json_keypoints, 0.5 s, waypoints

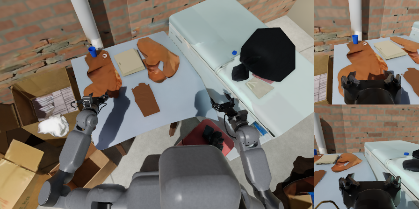R 540 -328 201, 92 25 -29, 26 -96 1, 88. L 621 375 141, 84 0 -54, 4 -100 5, 84. Camera 8 52 1175, 45 -3 -89, -4 -100 1
{"right": {"points": [429.2, -357.7, 235.9, 525.8, -275.7, 200.6, 554.2, -379.7, 201.2]}, "left": {"points": [520.4, 374.0, 205.7, 623.3, 322.7, 143.5, 619.4, 426.4, 138.2]}}

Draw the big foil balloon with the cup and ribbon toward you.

{"left": {"points": [586.0, 388.7, 177.9, 683.7, 356.7, 98.7, 662.3, 453.0, 94.9]}}
